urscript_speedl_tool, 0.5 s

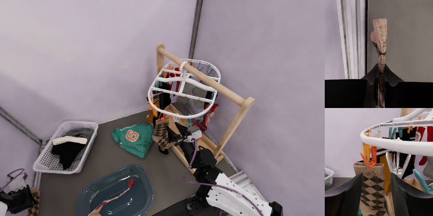R 48 541 387, -44 -37 82, 87 6 49, 42. L -645 840 134, -19 90 38, 89 0 46, 4. Camera 916, 0 73 68, 100 0 0

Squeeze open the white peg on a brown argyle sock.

speedl(in_tool([0.000, 0.000, 0.000, 0.00, 0.00, 0.00]), a=5) # right
rq_move(132) # right
speedl(in_tool([-0.002, 0.001, 0.031, 0.00, -0.09, 0.01]), a=5) # left
rq_move(255) # left
